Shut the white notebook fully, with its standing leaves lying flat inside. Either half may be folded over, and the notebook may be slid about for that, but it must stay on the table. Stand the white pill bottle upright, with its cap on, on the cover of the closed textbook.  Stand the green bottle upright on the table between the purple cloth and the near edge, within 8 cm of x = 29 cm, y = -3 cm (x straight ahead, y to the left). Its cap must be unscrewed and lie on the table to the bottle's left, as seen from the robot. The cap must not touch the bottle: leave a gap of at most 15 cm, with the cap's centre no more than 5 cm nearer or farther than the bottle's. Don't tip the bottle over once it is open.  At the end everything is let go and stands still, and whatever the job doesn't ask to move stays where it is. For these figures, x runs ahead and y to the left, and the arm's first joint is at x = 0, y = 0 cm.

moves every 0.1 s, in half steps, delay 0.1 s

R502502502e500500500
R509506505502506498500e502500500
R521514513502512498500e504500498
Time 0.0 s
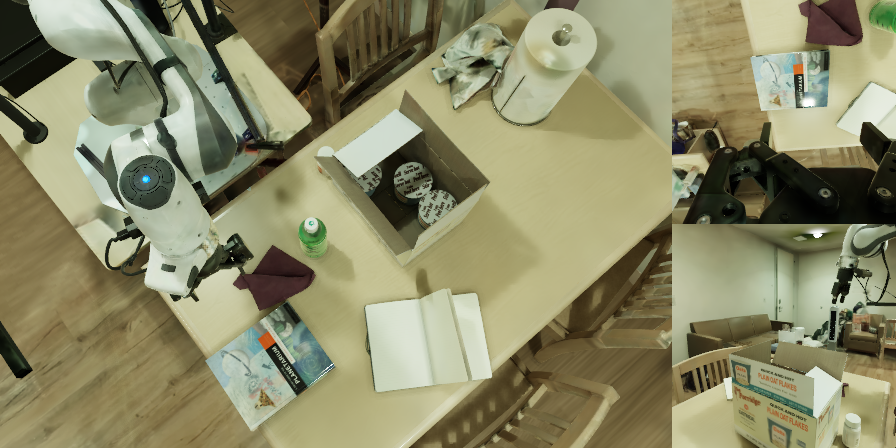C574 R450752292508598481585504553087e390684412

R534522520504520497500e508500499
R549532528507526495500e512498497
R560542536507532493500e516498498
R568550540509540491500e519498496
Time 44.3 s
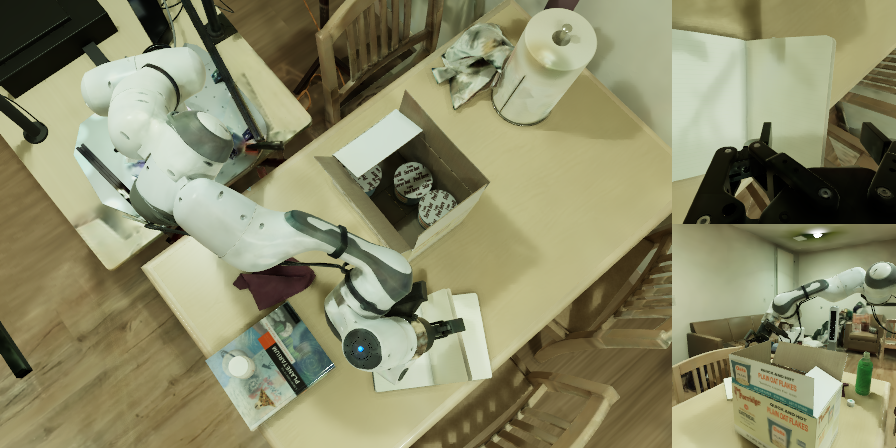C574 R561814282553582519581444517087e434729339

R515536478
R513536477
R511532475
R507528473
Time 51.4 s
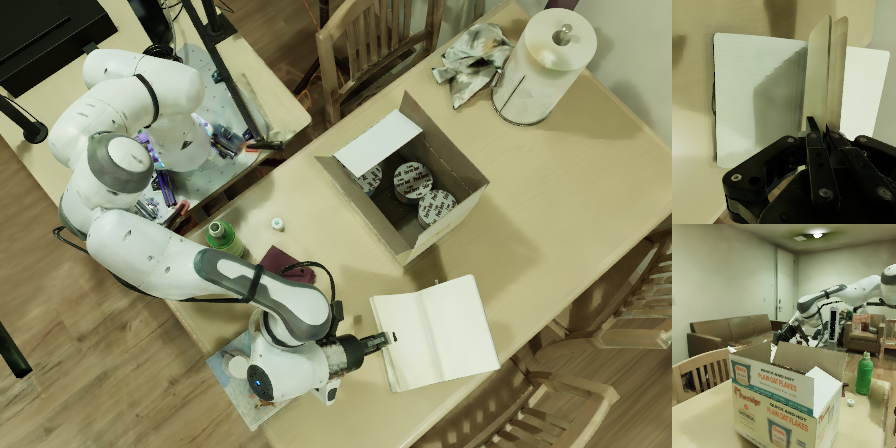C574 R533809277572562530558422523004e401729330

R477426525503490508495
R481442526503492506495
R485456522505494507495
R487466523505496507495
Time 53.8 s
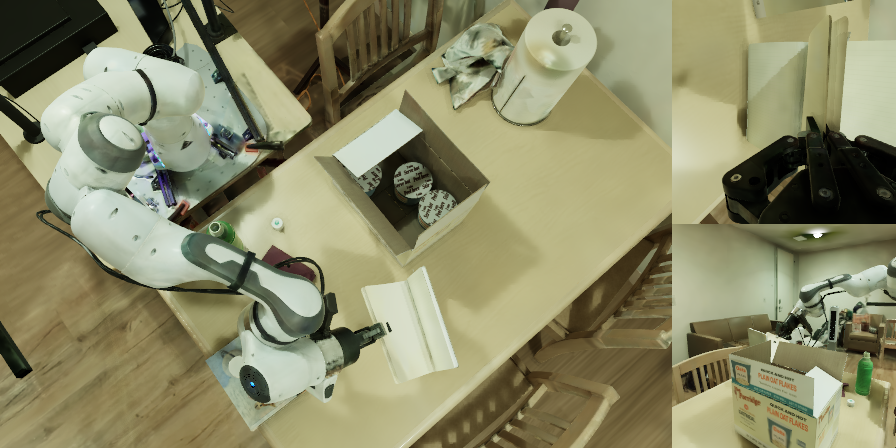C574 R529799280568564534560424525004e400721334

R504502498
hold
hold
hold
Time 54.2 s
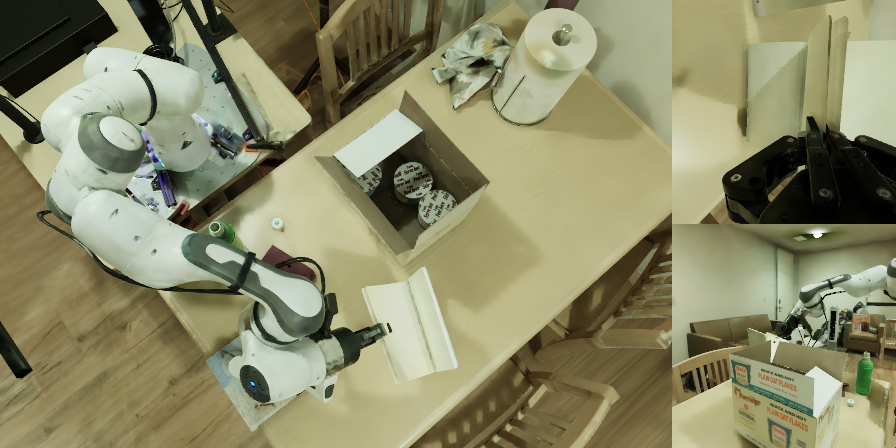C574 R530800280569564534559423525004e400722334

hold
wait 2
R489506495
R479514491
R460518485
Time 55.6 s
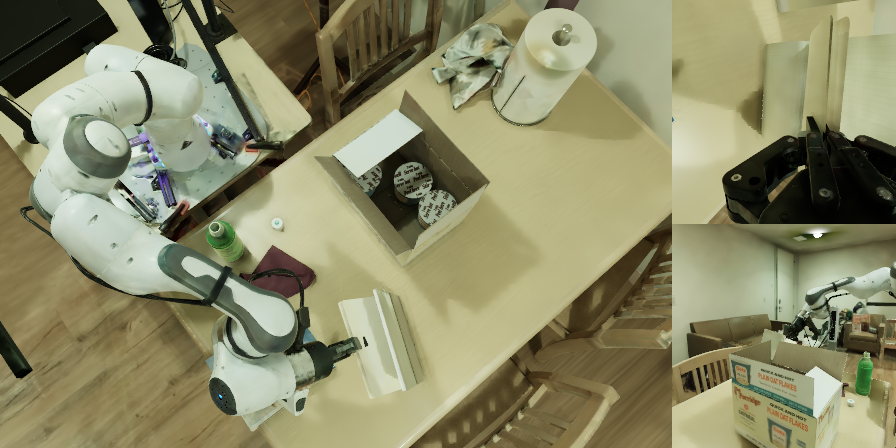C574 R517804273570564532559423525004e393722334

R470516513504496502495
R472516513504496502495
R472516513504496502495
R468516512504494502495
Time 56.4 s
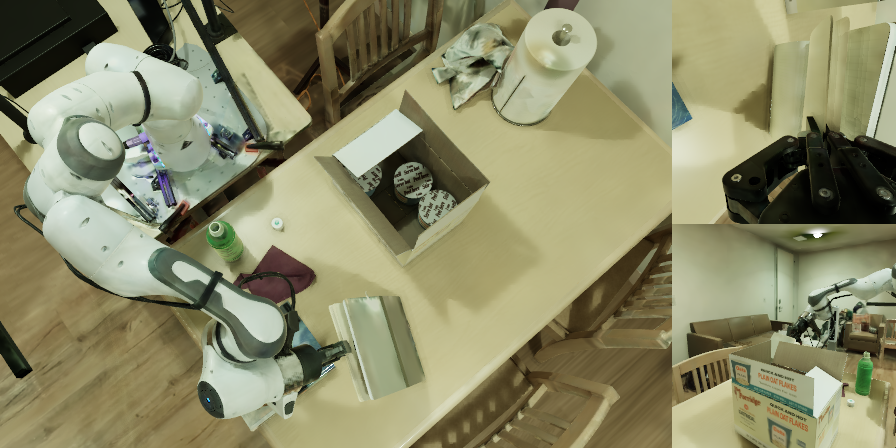C574 R512806271571563532558422525004e390723334

R482510516503496504495
R482510516503496504495
R482510516503496504495
R484508516503496504495
R486508514
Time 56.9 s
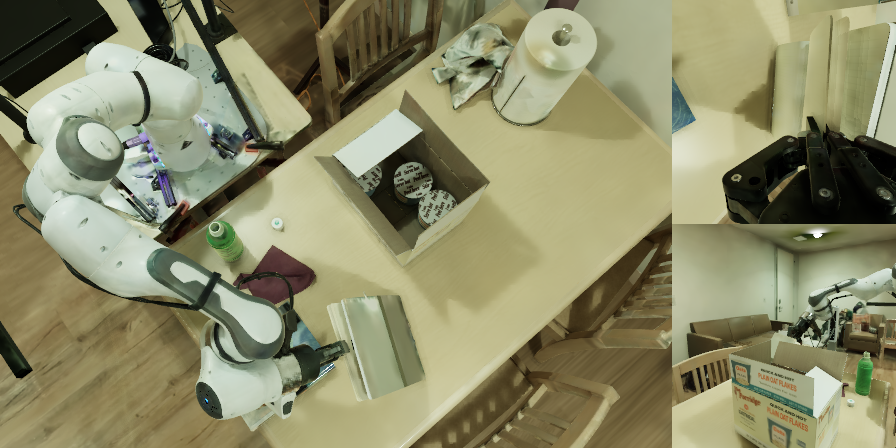C574 R511806272570563533558422524004e390723334

R491504509
R495502505
hold
hold
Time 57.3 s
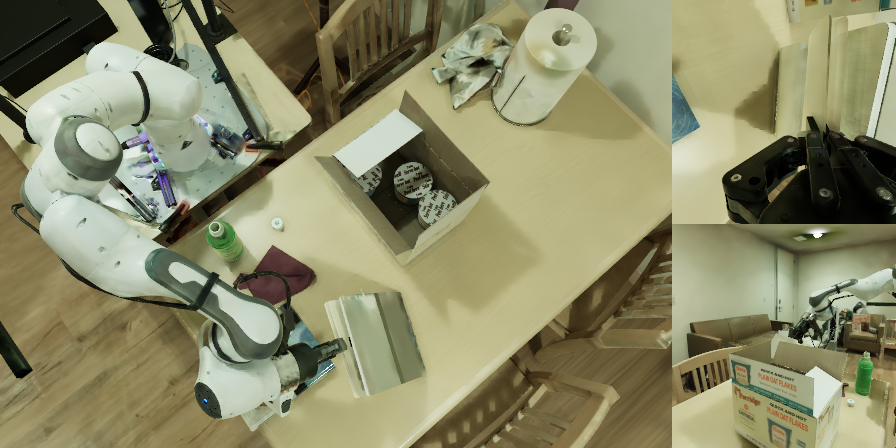C574 R510807273570563534558422524004e389723334

hold
hold
hold
hold
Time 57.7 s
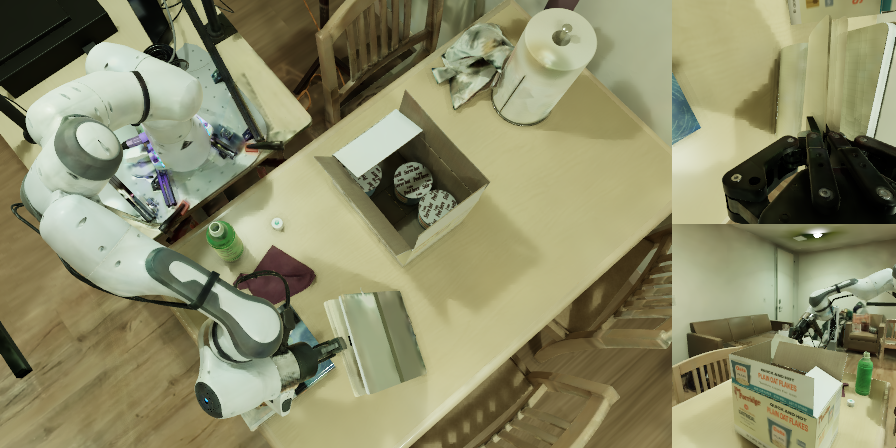C574 R510807274569564535559423525004e389723334

hold
R500500496
R500500496
R500500496
R502498496
R502498496
R522490503
R539484509
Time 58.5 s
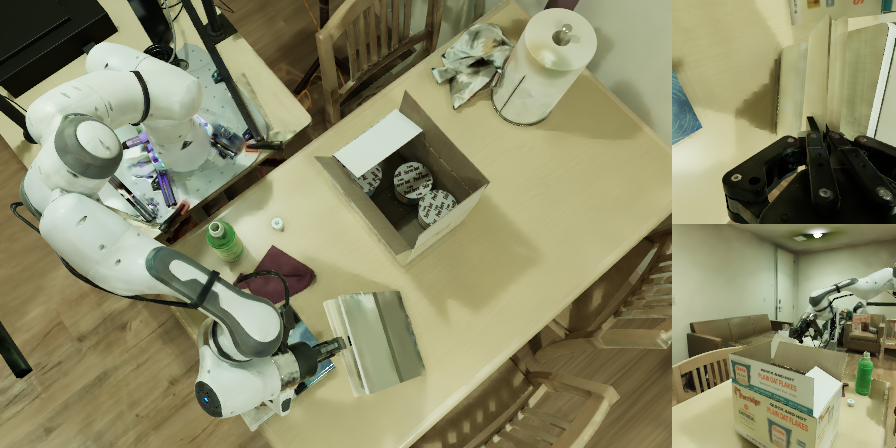C574 R510807274569564534559423525004e390722335

R562478518
R580472520
R588478521
R588486519
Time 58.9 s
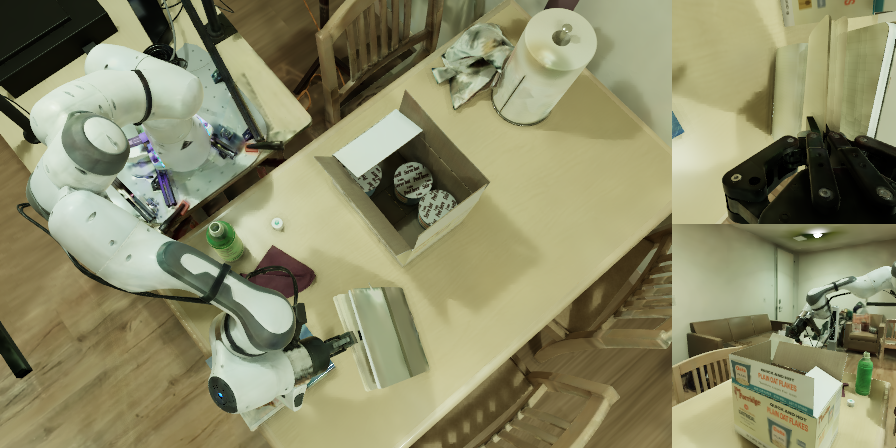C574 R518804278567565535560424526004e394721335

R585494516
R581504514501504494495
R587512515501504494495
R593520515501504494495
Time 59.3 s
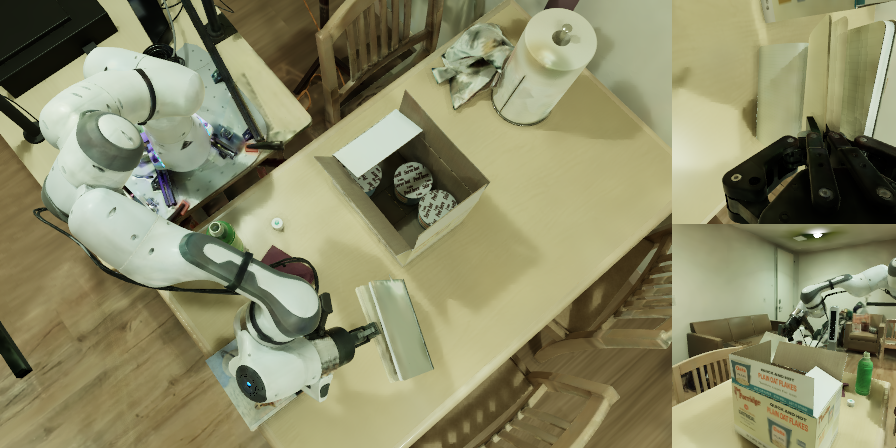C574 R529801282567566535560425526004e401721335

R599534516501502494495
R601546516503502494495
R581548510503502494495
R566570504502504496495
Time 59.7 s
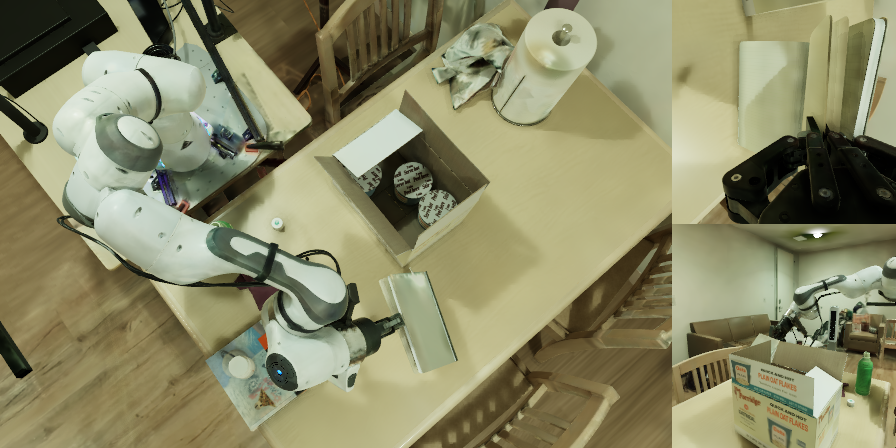C574 R542803286567566534560425527004e408723334

R553588498
R535580492
R520594486
R514598484
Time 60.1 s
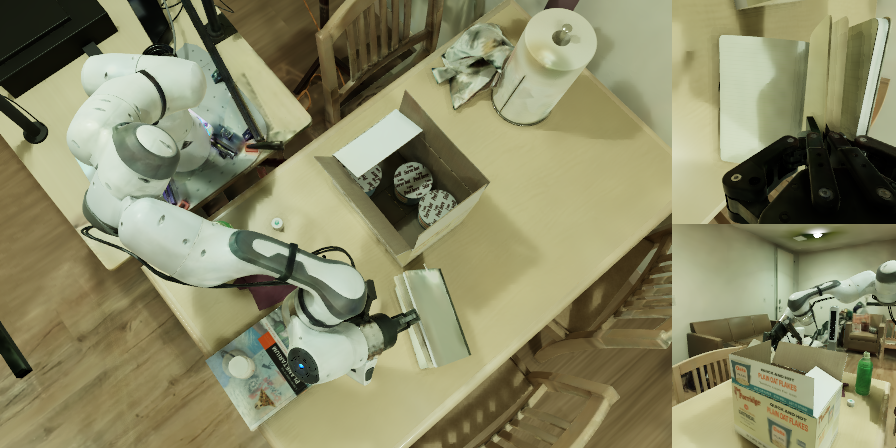C574 R548812289567566535561425526004e414728332

R514594482501504494495
R518590484501502492495
R522582487499502492495
R524574487499500492495
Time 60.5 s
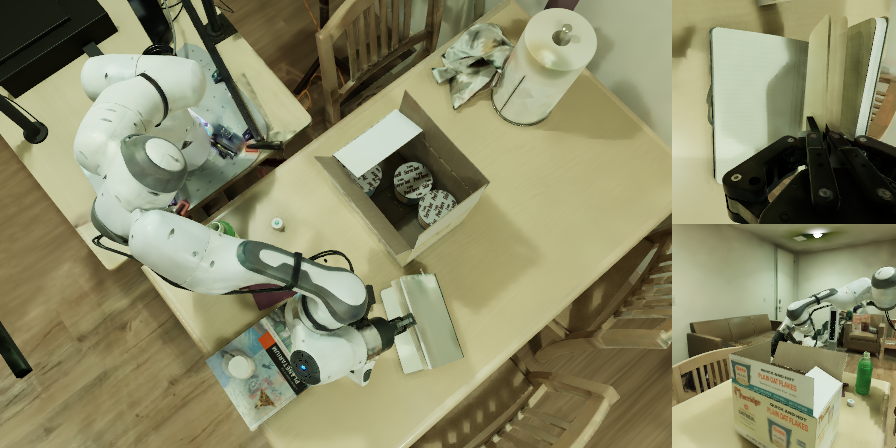C574 R547824288566566535562425525004e415734330

R522564487499500492495
R522558487499502492495
R520548486499502492495
R518542488497502492495
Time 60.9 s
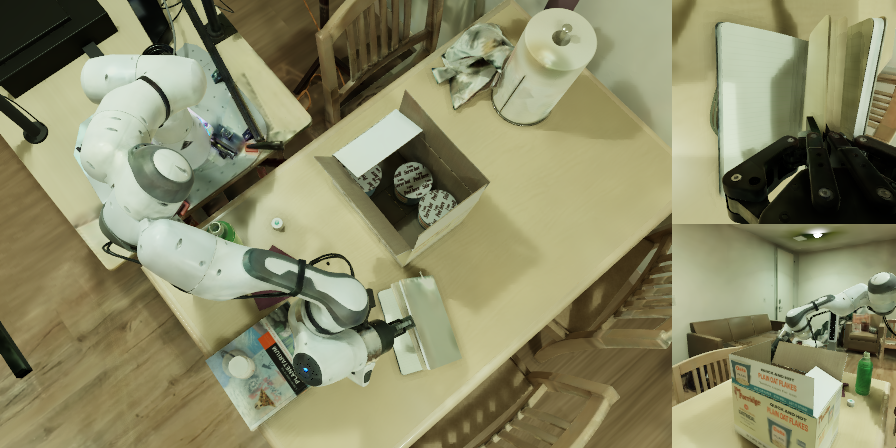C574 R548831288566566535562425524004e417739328

R514532488497502492518
R510526487497502492518
R494532483497500494517
R480540479499500494508
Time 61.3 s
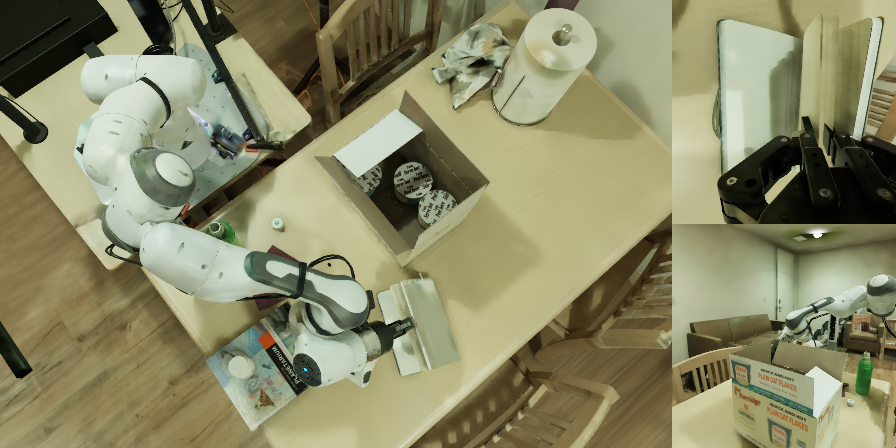C574 R548833287567566534561425525022e416741327

R462550477499500494500
R451556476499500494500
R440552479501500492500
R435546484501498494500
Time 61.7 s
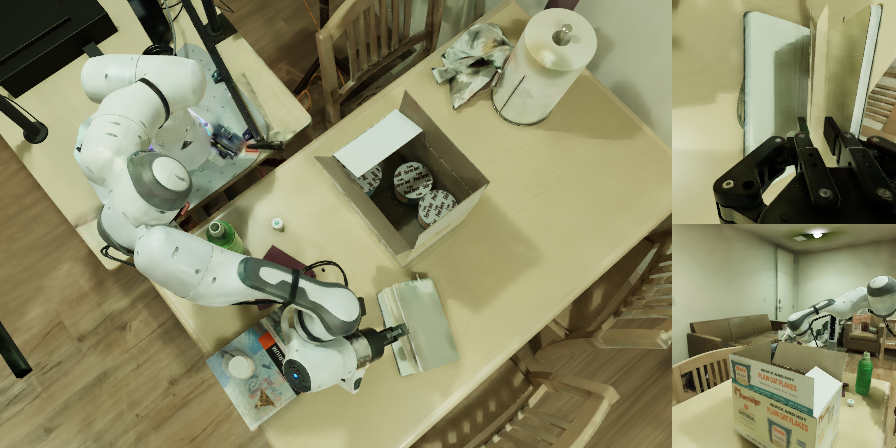C574 R541837282567566533562425524023e413741326

R436516492
R438486498500496498500
R452448516497494510519
R462420534491494523519
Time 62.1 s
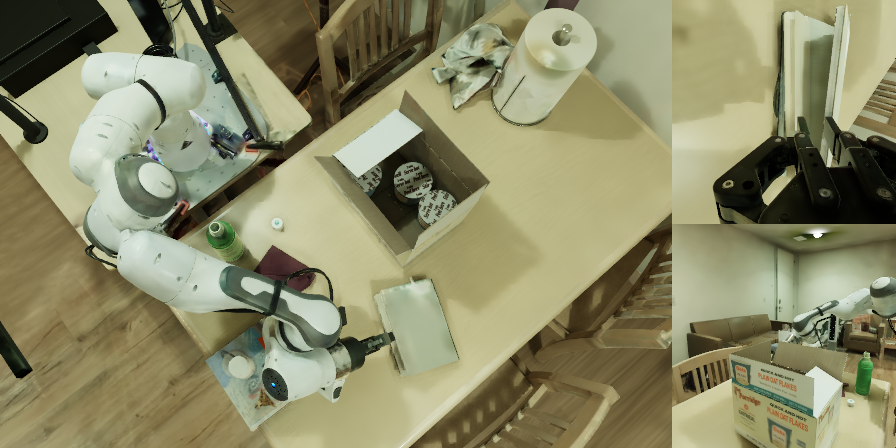C574 R532837278568566532562425524026e409738327

R470404549488494535534
R475398559487496543525
R472408561486498547533
R467422554486500547525
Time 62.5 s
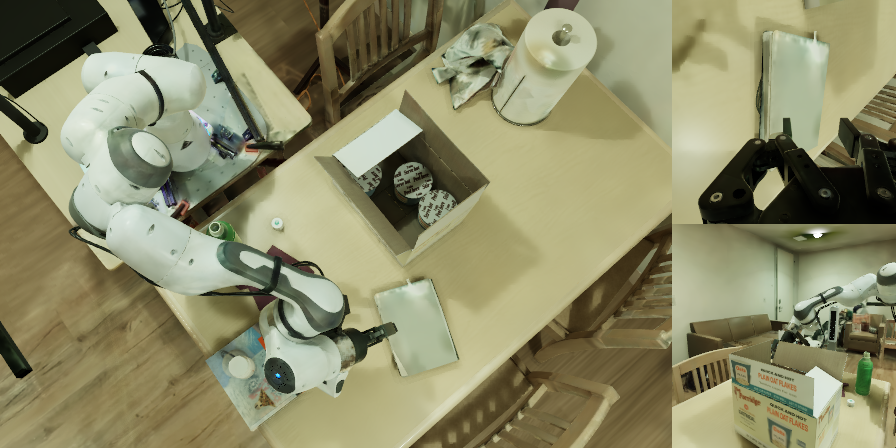C574 R531820283556577529571437530060e410724334

R462440544487500543528
R463452536489500537519
R467480522493500525510
R474504515498500516500
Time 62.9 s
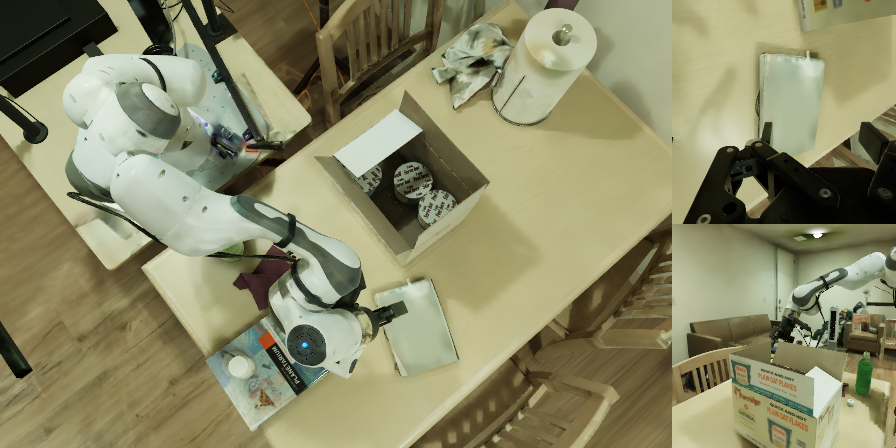C574 R529807288541588524582453533087e414711344

R479522510501500508500
R485530508503500506500
R489530507
R493526509
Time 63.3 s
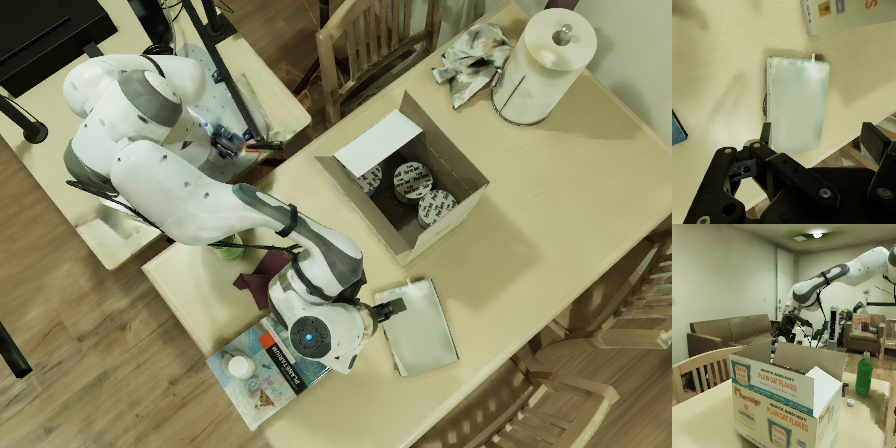C574 R526807288538589523583456533087e415709347

R499520508
R503514506
R506508503
R506504499
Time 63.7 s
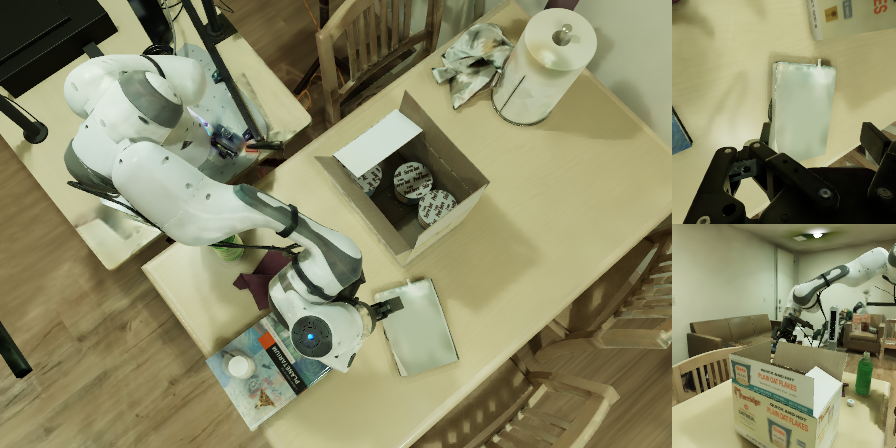C574 R526810290537590524584457533087e415709346

R504502497
R505500495
R505498495
R505496495
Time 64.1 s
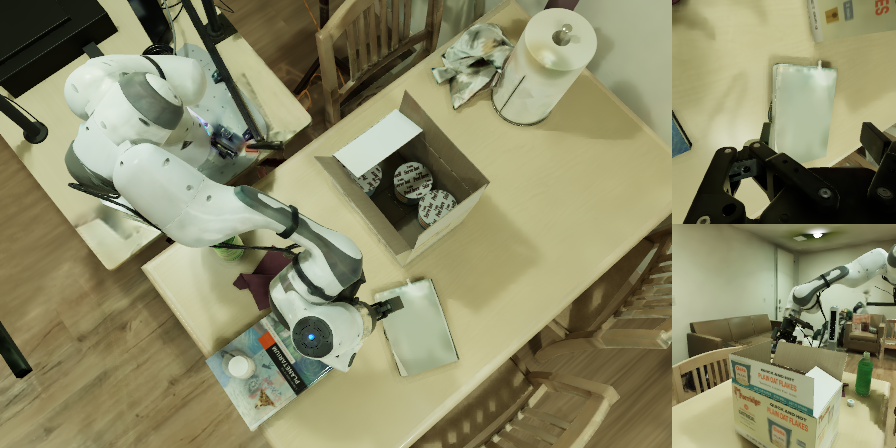C574 R526810290537590524584457533087e415709346

R505496495
R505496495
R502498496
hold
hold
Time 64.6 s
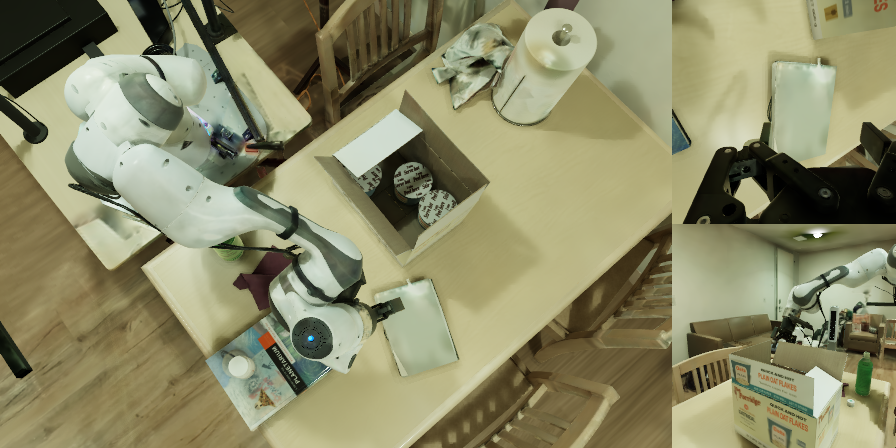C574 R526810289537590524584456533087e415710346

hold
hold
hold
hold
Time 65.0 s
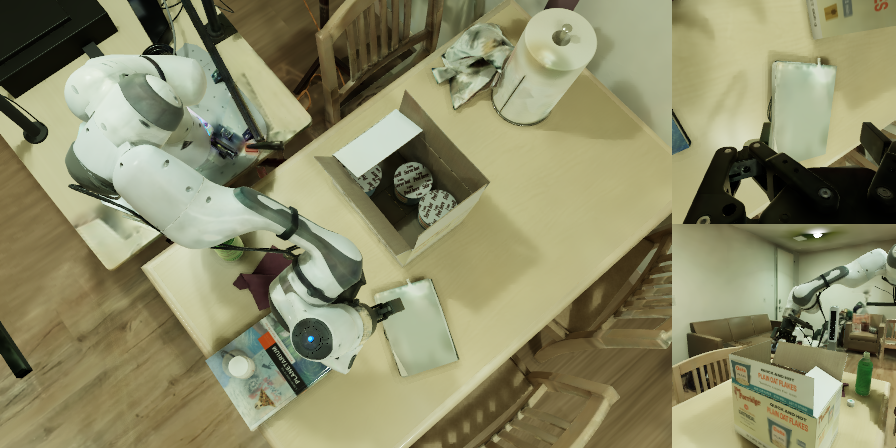C574 R526810289537590524584456533087e415710346

hold
hold
hold
hold
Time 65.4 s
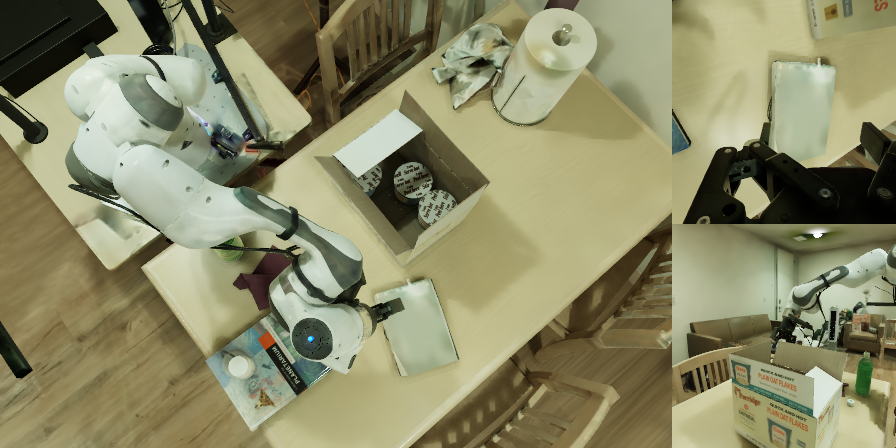C574 R526810289537590524584456533087e415710346

hold
hold
hold
hold
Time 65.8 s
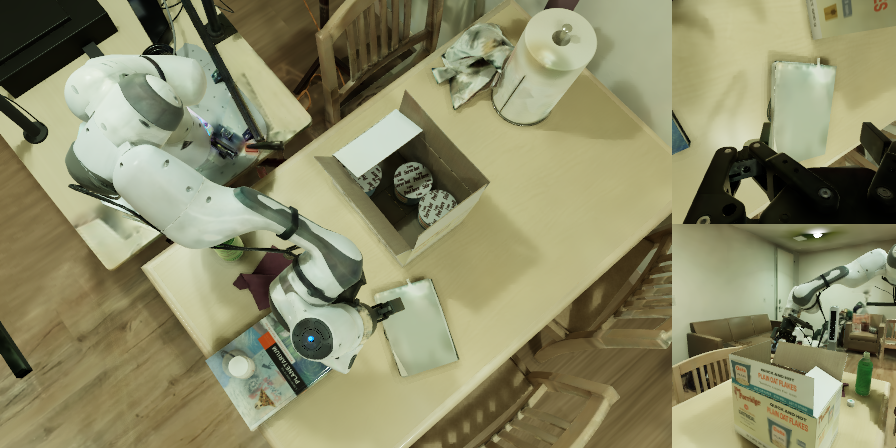C574 R526810289538590524584456533087e415710346

done
